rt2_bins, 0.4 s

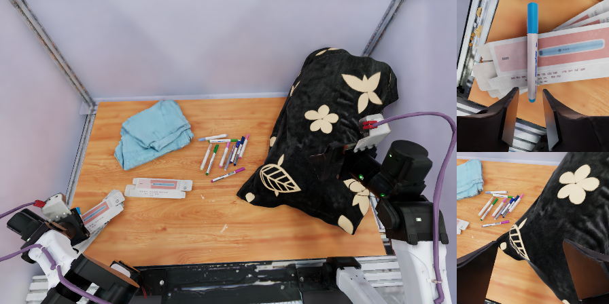R 274 -251 333, 86 32 -39, 29 -95 -13, 88. L 140 484 57, 42 21 -88, 46 -89 1, 36. Camera -34 21 902, 49 -2 -87, -2 -100 1

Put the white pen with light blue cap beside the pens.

0 128 128 128 128 128 128 0 128 128 126 129 127 127 182
